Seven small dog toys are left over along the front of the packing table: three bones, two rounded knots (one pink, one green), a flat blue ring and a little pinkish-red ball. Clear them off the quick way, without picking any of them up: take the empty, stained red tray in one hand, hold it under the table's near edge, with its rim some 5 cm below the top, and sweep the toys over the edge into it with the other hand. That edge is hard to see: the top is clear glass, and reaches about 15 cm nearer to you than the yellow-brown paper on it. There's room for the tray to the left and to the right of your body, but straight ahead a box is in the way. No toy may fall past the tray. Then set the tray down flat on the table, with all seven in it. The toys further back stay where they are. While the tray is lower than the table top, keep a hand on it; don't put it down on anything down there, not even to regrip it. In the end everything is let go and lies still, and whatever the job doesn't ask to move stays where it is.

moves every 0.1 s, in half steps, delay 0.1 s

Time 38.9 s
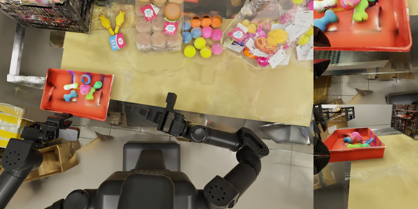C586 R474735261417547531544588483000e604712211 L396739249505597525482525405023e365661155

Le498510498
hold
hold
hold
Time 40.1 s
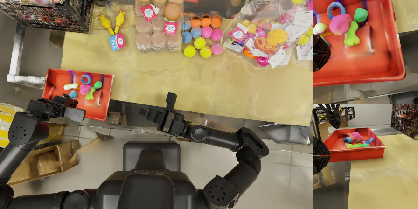C586 R474735261417547531544588483000e604712211 L404736269504599515468516406000e362673183

L526494570494510503500
L528496568494510501500
L532498568494510501500
L531500566494508503500
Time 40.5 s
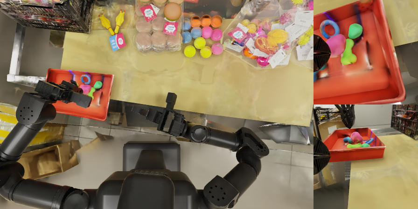C586 R474735261417547531544588483000e604712211 L410736282503600509460510409000e366680201

L533504564494508503500e537498579
L533506562494508501500e540488575
L522512549496506504500
L514520536496504502500
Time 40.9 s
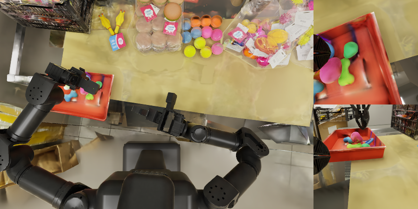C586 R474735261417547531544588483000e604712211 L418737295502600505454505411000e374681215

L504544515
L498562504
L489556487
L484534478e488492484
